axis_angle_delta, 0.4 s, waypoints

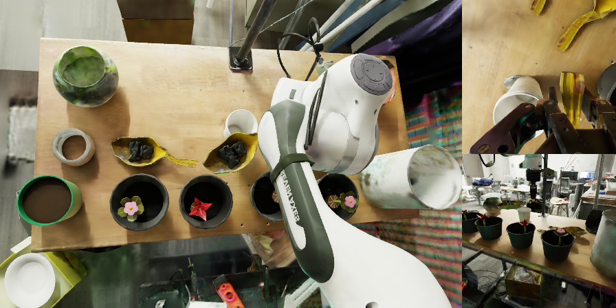R 617 -61 177, 0 0 -100, -91 -42 0, 27. Camera 444 211 842, 16 -21 -97, -2 -98 21

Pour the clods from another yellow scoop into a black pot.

position: -0.4 -2.6 0.2; rotation: 0.02 0.08 1.00 5.6; gripper: 0.0
